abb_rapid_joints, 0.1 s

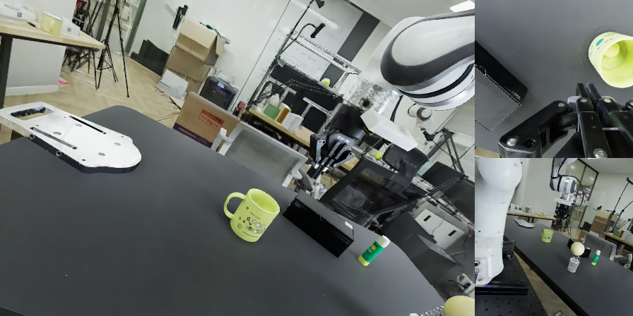R joints 4 27 29 -104 -18 128 8, 561 317 204, 1 -2 -100, -54 84 -3, 2. Camera 12 474 343, 93 3 -36, 21 -85 48
MoveAbsJ [3.8,27.2,29.0,-104.3,-17.6,128.1,8.5], vmax, fine, tool0;
g_MoveTo 2.4;

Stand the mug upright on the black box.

MoveAbsJ [5.0,29.6,28.7,-105.8,-18.8,131.8,10.2], vmax, fine, tool0;
g_MoveTo 35.4;
